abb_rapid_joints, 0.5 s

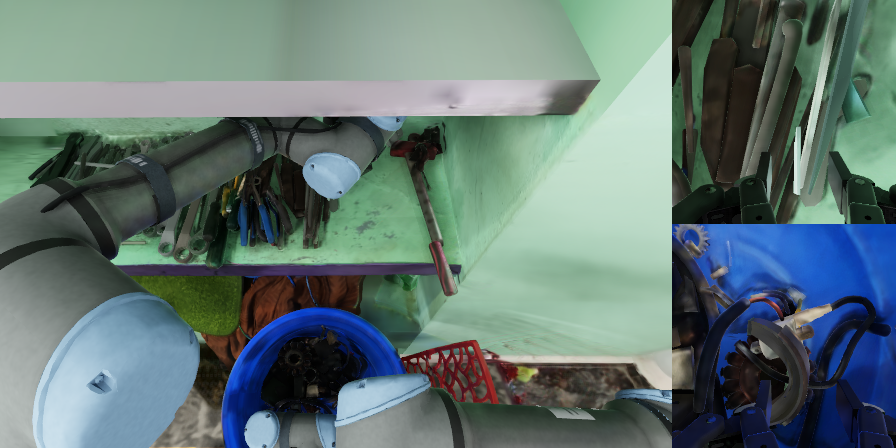R joints 0 -169 -85 -29 91 178, 126 85 -412, -3 -23 -97, -100 -1 3, 47. L joints -122 -137 -64 -68 112 -47, 644 30 68, 21 30 -93, 28 -93 -23, 40. Camera 148 2 756, 48 1 -87, 4 -100 0
T_ROB_R: MoveAbsJ [-0.1,-169.2,-85.5,-28.6,91.3,178.4], vmax, fine, tool0;
T_ROB_R: g_MoveTo 46.7;
T_ROB_L: MoveAbsJ [-122.0,-137.2,-64.0,-67.5,111.6,-47.4], vmax, fine, tool0;
T_ROB_L: g_MoveTo 40.3;

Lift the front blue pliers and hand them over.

T_ROB_R: g_MoveTo 46.4;
T_ROB_L: MoveAbsJ [-123.7,-133.9,-70.7,-61.7,111.2,-49.3], vmax, fine, tool0;
